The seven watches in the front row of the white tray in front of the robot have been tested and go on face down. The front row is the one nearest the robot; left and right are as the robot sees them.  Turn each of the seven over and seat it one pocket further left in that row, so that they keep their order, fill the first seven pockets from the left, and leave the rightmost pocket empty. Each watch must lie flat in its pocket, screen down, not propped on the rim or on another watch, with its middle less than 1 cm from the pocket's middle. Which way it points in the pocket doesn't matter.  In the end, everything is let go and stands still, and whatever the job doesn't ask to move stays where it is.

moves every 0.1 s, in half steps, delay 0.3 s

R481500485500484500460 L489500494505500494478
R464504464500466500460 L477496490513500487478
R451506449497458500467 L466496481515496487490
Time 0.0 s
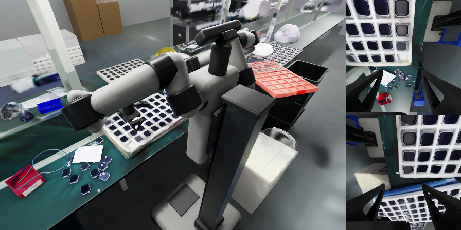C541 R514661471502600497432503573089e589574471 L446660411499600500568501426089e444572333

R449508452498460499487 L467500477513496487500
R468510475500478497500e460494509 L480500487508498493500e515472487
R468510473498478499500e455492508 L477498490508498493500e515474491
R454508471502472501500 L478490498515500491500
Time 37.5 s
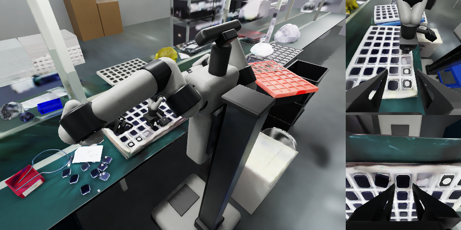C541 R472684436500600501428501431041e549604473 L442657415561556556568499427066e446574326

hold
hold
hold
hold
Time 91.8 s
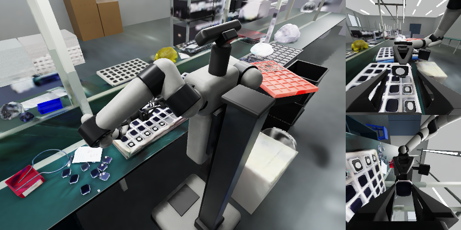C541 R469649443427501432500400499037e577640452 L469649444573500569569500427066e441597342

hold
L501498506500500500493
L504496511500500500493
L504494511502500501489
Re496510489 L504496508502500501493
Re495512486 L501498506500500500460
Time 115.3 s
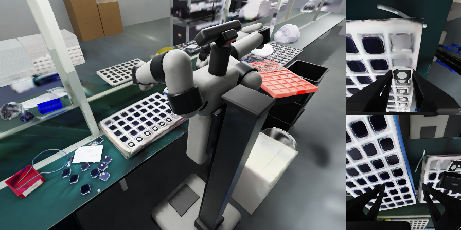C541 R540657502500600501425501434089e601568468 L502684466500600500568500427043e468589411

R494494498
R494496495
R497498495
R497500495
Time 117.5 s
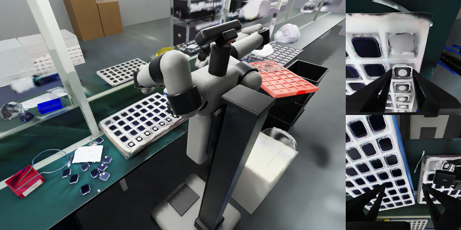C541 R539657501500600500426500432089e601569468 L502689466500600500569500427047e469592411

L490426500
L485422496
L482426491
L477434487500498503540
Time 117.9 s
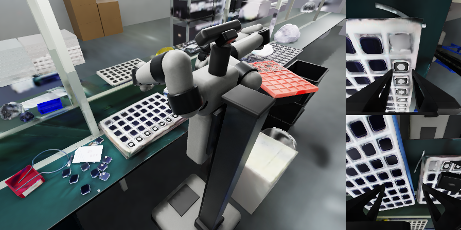C541 R539657501500600500426500432089e601569468 L503680465501600499568498427045e467588410

L476440489500498503540
L477450490500500503531
L483458489502500501512e494452485
L491474493e499464492
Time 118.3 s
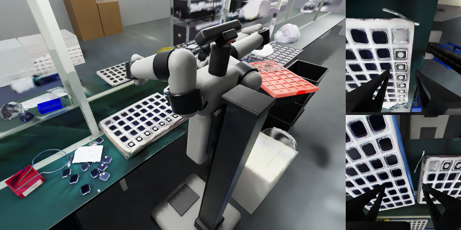C541 R539657501500600500426500432089e601569468 L500668463501600499569499427078e463579407

L494488501
hold
hold
hold
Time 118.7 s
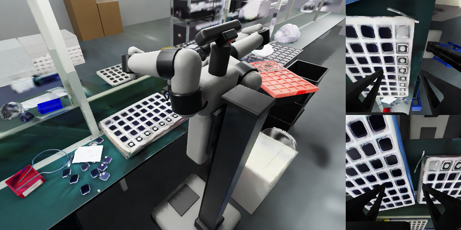C541 R539657501500600500426500432089e601569468 L498662462500600500569499427088e462573405

hold
hold
hold
hold
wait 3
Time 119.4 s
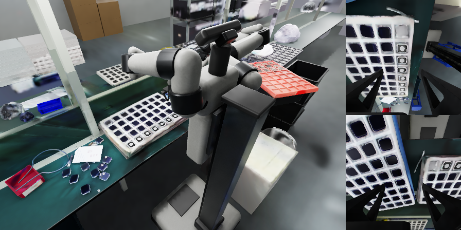C541 R539657501500600500426500432089e601569468 L498662462501600499569499427088e462573405

hold
hold
hold
hold
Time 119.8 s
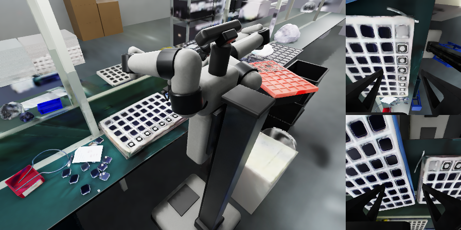C541 R539657501500600500426500432089e601569468 L498662462501600500569499427088e462573405

done
